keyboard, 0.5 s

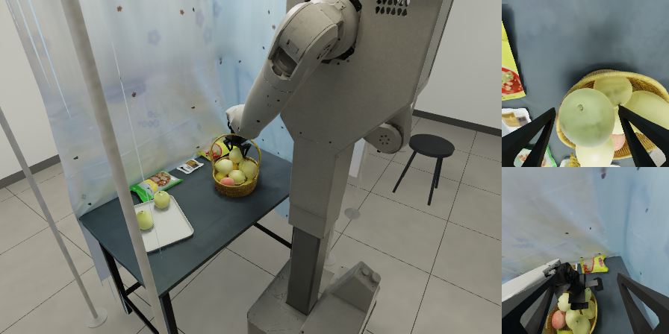R 49 596 1455, -74 34 57, 67 31 68, 89. L -68 888 1428, 2 100 1, 75 -1 -66, 89. Base. Camera 1003, 0 56 83, 100 0 0

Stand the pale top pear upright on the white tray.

L> a1 f1 s2 x6
